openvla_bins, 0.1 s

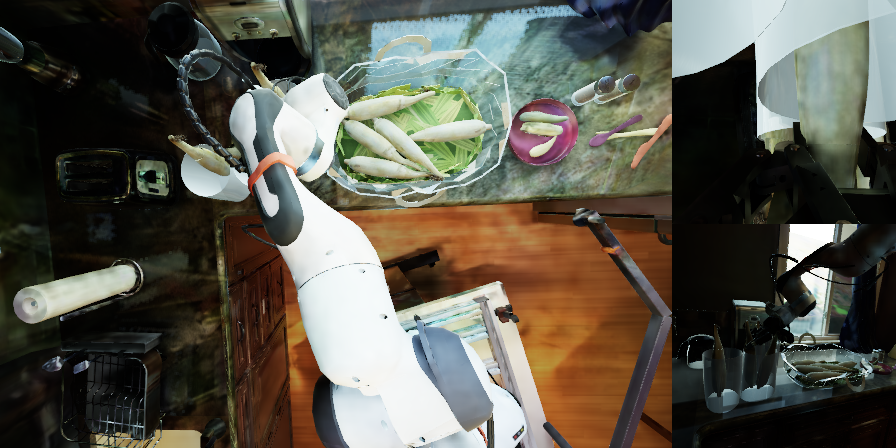R -254 -168 689, -75 17 64, 24 97 3, 36. Camera 1066, -7 6 -100

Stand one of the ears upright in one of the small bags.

128 128 128 128 128 128 0
